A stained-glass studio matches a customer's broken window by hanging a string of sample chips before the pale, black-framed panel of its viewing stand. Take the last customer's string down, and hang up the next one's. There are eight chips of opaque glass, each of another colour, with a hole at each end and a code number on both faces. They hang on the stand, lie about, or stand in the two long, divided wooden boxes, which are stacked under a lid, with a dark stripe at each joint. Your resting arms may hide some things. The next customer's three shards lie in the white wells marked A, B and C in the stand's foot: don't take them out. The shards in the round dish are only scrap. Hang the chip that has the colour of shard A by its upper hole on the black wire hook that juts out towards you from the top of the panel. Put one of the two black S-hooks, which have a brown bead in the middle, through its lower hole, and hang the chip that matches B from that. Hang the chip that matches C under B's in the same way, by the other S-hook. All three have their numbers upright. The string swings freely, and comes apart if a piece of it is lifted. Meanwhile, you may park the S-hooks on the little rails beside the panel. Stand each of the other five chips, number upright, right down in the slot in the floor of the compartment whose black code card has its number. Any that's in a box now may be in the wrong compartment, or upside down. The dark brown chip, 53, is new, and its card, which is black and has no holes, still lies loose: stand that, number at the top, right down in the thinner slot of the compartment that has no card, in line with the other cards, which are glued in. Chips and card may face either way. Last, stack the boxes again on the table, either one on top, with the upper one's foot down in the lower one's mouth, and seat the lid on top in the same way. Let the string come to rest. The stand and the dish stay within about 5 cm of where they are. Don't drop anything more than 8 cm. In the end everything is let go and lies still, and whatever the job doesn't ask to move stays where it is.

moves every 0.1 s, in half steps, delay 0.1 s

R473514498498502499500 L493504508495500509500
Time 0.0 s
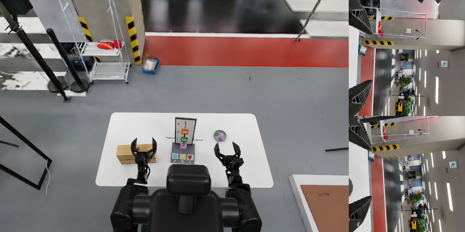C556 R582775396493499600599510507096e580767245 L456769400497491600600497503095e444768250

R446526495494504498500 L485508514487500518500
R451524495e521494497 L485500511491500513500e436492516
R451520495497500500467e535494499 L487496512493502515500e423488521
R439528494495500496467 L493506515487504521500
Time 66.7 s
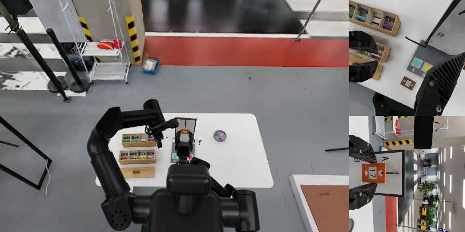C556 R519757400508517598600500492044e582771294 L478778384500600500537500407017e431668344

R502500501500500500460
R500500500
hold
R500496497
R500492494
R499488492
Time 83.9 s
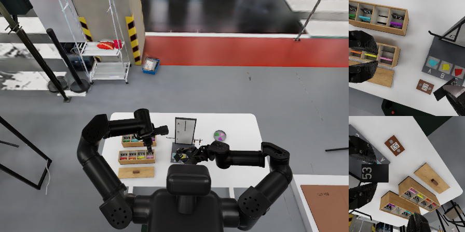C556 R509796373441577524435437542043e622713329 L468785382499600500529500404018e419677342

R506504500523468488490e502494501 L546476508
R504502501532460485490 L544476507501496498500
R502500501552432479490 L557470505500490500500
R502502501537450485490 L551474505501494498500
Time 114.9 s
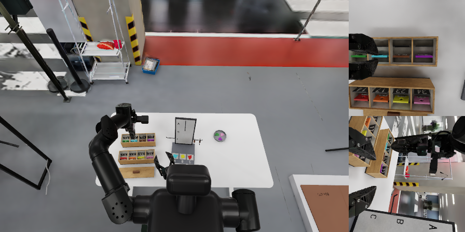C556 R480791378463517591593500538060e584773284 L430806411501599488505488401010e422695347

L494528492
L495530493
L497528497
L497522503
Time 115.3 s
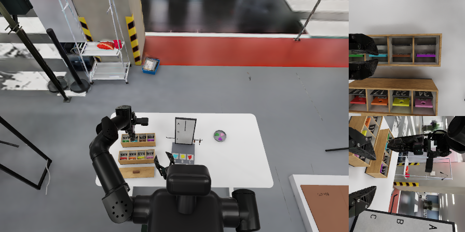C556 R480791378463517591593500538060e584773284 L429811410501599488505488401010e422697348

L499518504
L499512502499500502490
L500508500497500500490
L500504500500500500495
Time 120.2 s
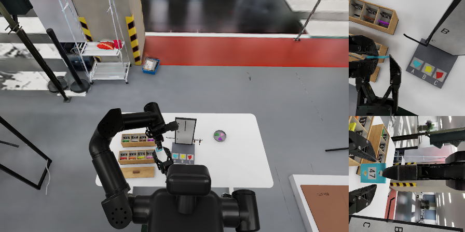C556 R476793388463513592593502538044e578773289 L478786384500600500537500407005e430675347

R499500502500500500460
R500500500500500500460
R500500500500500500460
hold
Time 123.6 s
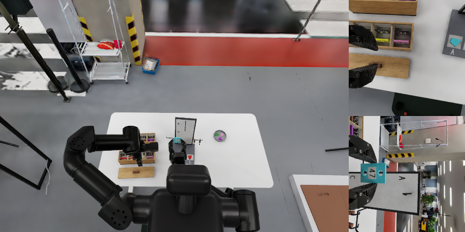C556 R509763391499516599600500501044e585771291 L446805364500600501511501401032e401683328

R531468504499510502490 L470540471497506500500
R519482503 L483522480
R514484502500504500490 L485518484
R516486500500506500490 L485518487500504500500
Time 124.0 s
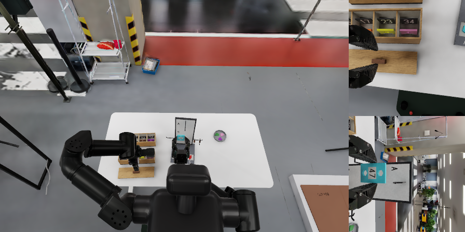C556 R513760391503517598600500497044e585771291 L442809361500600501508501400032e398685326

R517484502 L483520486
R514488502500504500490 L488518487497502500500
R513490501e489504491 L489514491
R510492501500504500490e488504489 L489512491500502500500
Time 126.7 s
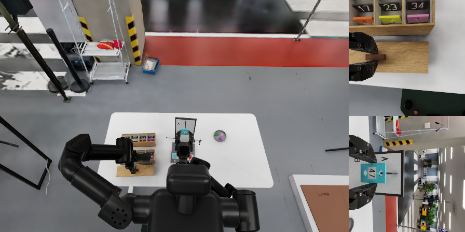C556 R519756400508518598600499492044e582771294 L437814358500600499505499400014e396687324

R502500507 L498452517
R500502503 L499454523
R500504500 L497444521
R500506500 L497430534500500500490
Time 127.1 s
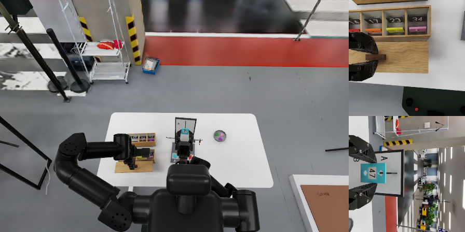C556 R519756401508517598600500492044e582771295 L436803361500600498504498400014e396681322

R498506499e510496506 L497448553
R498504499e509496508 L498468572500500503490
L498478575
L501496572499500502490
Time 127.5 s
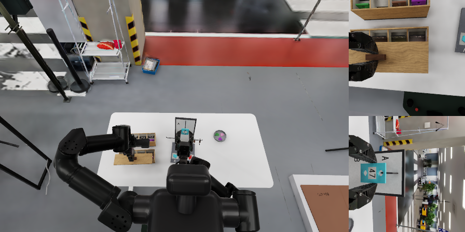C556 R519757400508517598600500492044e583771295 L436795373499600496504496400014e400677324

L501512575
L502520574497500500490
L502514544
L500514545
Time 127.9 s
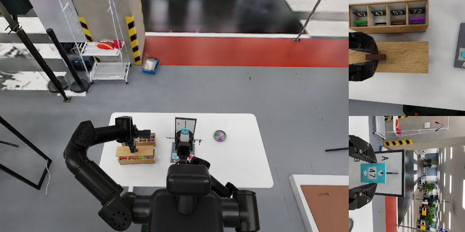C556 R519757400508517598600500492044e583771296 L436798386499600495504495400014e407678333

L502516552
L501516559
L500514548499498502490
L501510538
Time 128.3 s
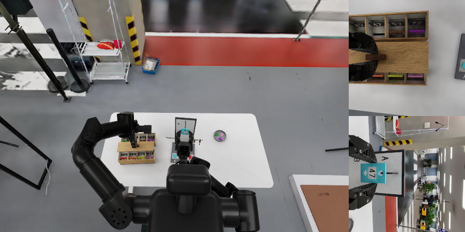C556 R519757400508517598600500492044e583771296 L436801395499600494505494400014e411682338

L502508531
L503508524
L501506520
L503504518
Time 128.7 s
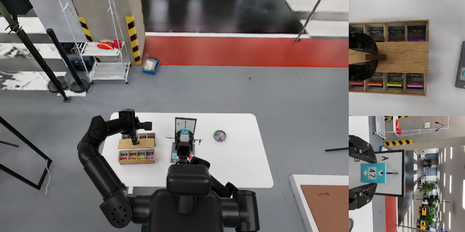C556 R519757400508517598600500492044e583771296 L436802400499600494505494400014e415684342

L501504517
L502504515497502500490
L502504515
L502502513
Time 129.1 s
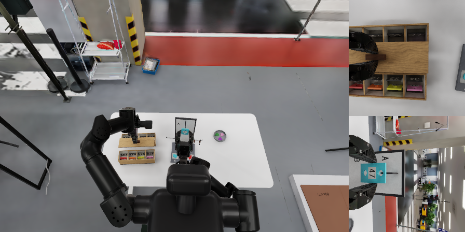C556 R519757400508517598600500492044e583771296 L436803404498600493505493400014e417686343

L502502507
hold
hold
hold
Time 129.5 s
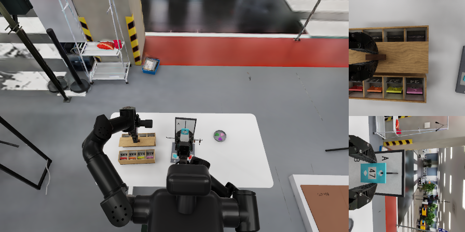C556 R519757400508517598600500492044e583771296 L437803404498600493504493400014e419687345

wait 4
R500500500500500500515 L499502520
R500500500500500500515 L497506540
R500500500500500500514 L495508551
R500500500500500500507 L495512549
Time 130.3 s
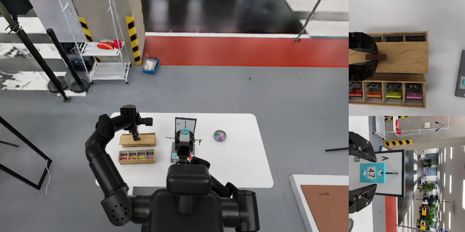C556 R519757400508517598600500492056e583771295 L436804410499600493504493400014e421689346

R497496476 L495512530
R497492452 L496514510
R506522450500498500462 L498512499
R520550462500498500462 L500510500
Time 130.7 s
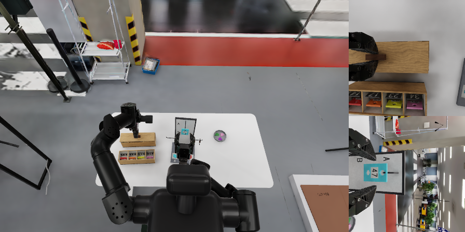C556 R520758393508516598600500492042e586771291 L436806414498600493504493400014e424693349

R520552475498500499470 L500506500
R519556485497500500487e519500453
R525564493e522498453 L502500501
R536578495 L502502501
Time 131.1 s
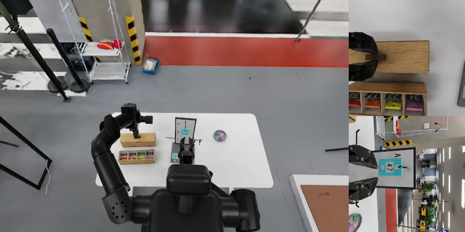C556 R525769391508516598600501492021e592771284 L436807414498600493504493400014e425694349

R524552497
R524550497 L503500500
R527558497 L506500500
R532570496 L507500501
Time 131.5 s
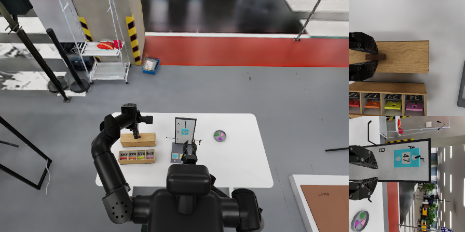C556 R529778391508517598600501492020e596770280 L436807414498600493505493400014e425694349

R521550497 L507500501
R520540499 L506500500
R517536499 L506500500
R518536497 L506500500
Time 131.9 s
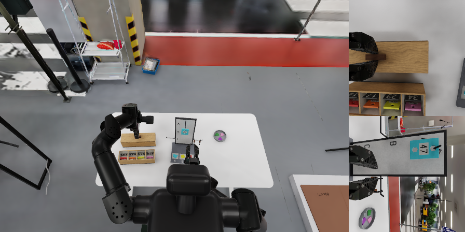C556 R533788390508517598600501492020e598769277 L437807414498600493505493400014e425694349

R513528498 L507500501
R511522499 L507500501
R508518499e496502486 L507500501
R504510498e495502488 L506500500
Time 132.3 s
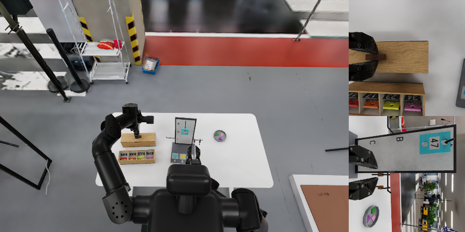C556 R535792390508517598600500492020e599768276 L437807414498600493505493400014e425694349

R503506497 L506502500500500497490
L503502500
L502504501501500496490
L499502504
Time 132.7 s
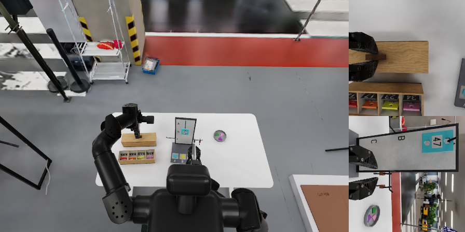C556 R535792390508517598600500492020e599769275 L438807414499600493504493400014e425694349

L498502506
L499500507
L498500506
L496502505503500500490
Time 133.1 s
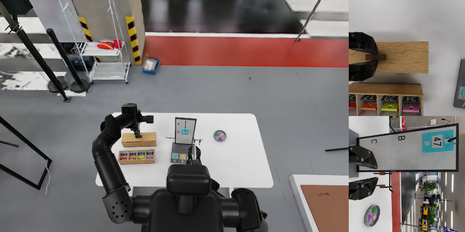C556 R535792390508517598600500492020e599769275 L438807415500600493504493400014e425695349

L497502503506500500490
L497504500507500501490
L498504499507500501490
L497504497507500501490
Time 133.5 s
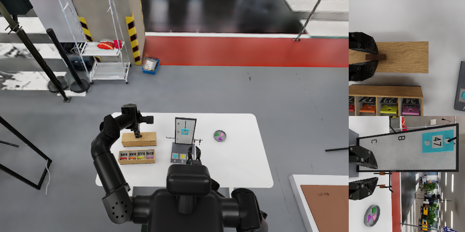C556 R535792390508517598600500492020e598769275 L438808416500600498504498400014e424694348

L497504497
L497504500
L497504500
L497504500
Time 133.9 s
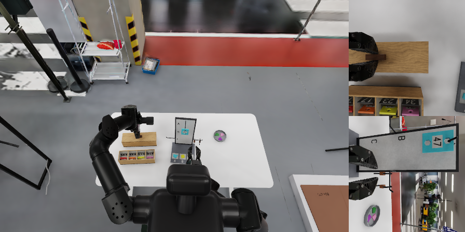C556 R535792390508517598600500492020e598769276 L438808416500600499505499400014e423693348

L497504500
L497504500
L497504500
L497504500
L497504500
R500502518 L497504500502500501517
R503506537 L497504500502500501517
R506504548 L496502499500500500515
R506504548 L496502499500500500507
R504500532 L495478496
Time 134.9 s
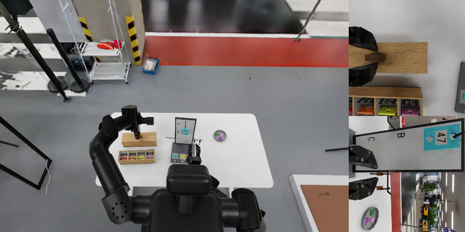C556 R536794398508517598600500492020e597769278 L438808415500600500504500400030e422691347

R503498518 L497452492
R501500508500498500480 L506458468497500500482
R502500504500498500480 L513480442494500500482
R503500503500500500486 L515496437493502499486
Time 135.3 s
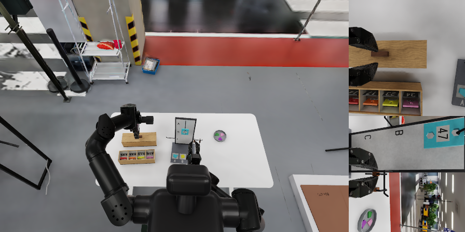C556 R536794400507517598600500493010e596770280 L439802408500600497505497400016e419687345

R502500501500500500491 L516500439494500498494
R502500501500500500491 L515506434494500500500
R502500501500500500491 L514508435494500500500
R500494497 L517508435493500499500
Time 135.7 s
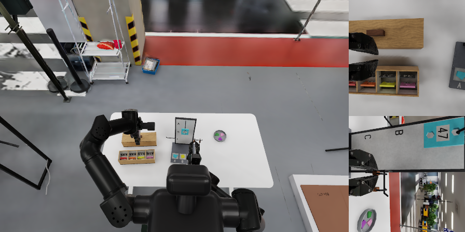C556 R536794400507517598600500493010e596769280 L442803395500600493505493400013e415684342

R499488492 L515508431493500499500
R501486490 L514508435493500499500
R497486482 L514506438
R497484473 L514506438496500499500
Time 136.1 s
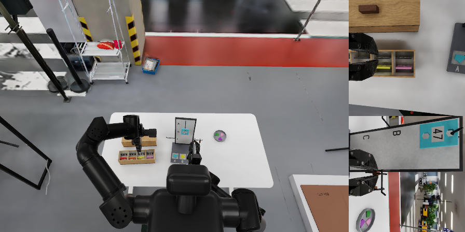C556 R536791398507517598600500492010e598769279 L445805383500599490505490401012e413682340

R493482462 L510504458
R493484454 L503500487
R477474453
R462460456
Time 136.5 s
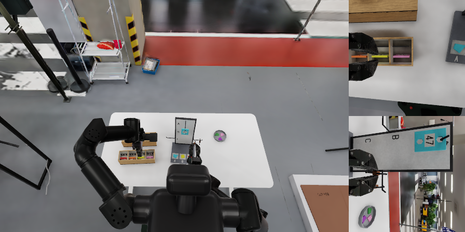C556 R534786390508517598600499492010e598769276 L446806379501599488505488401012e412682339

R453450459e475510480
R450446475e464514493
R455450490
R460450500
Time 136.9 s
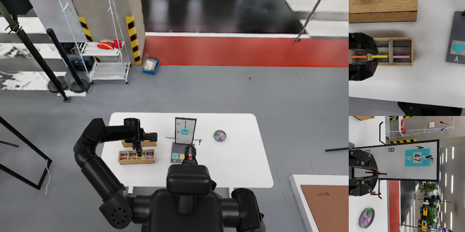C556 R526778386507518598600500493010e594770275 L446805379501599488505488401012e412682339

R467458501
R473466506
R481472510
R485476511
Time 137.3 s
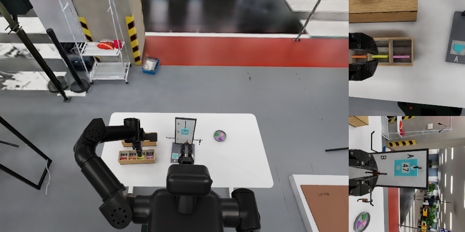C556 R520771387507517598600500493010e588772278 L446805379501599488505488401012e412682339

R489482509
R491484508
R492486506
R492484506
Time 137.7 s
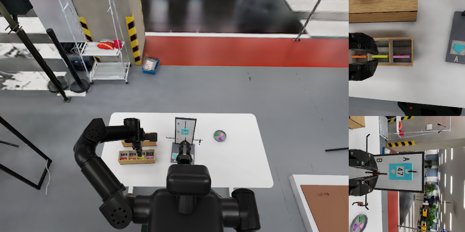C556 R519769388507517598600500493010e586772280 L446805379501599488505488401012e412682339

R492484506e494500522
R495488506e497500521
R495492503
hold
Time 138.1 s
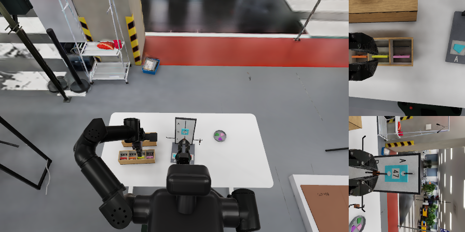C556 R518767389507517598600500493010e585773283 L446805379501599488505488401012e412682339

hold
hold
R499498507498502499491 L496506499
R500496516496502499491 L494510498
R503492521 L491522495
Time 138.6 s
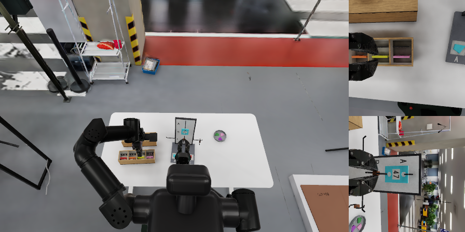C556 R517767390507519598600499492010e584773284 L446806379501599488505488401012e412682339

R506492521 L494528495
R503496518 L495530496
R501500517 L498528499
R501500517e507496519 L500524503
